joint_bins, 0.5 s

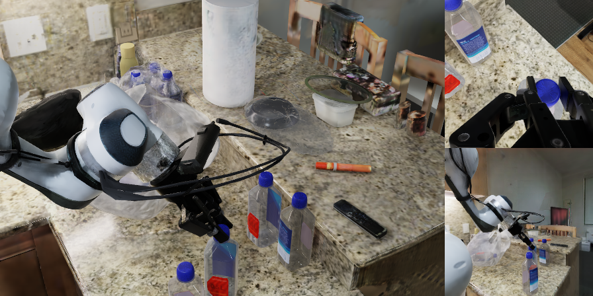R joints -11 -25 27 -156 -47 148 -83, 459 37 179, 47 -45 -76, -68 -73 0, 31. Camera 60 -622 886, 43 71 -56, 86 -52 0

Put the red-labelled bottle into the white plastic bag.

158 134 101 170 207 82 70 0
